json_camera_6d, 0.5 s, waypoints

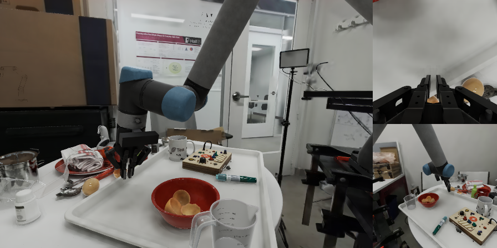R -177 143 536, -19 92 33, -82 4 -57, 11. Camera 307, 1 -98 -18
{"arm": {"position": [-0.177, 0.143, 0.536], "rotation": [0.539, 0.383, -0.750, -0.820, 0.036, -0.571], "gripper": 0.011}}

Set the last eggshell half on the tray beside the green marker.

{"arm": {"position": [-0.245, 0.120, 0.578], "rotation": [0.905, 0.086, -0.416, -0.415, 0.393, -0.821], "gripper": 0.011}}
